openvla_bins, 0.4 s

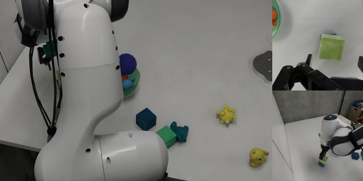R -275 -93 1347, 0 65 76, -92 29 -26, 88. Camera 1115, 0 -65 -76

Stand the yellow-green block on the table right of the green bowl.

127 143 149 127 139 140 255
